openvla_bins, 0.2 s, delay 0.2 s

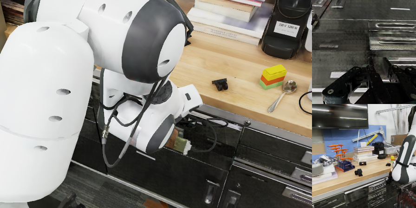R 76 59 1025, 21 27 94, -90 -31 29, 19. Camera 1012, 0 -69 -73

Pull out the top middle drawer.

112 153 105 118 127 130 1
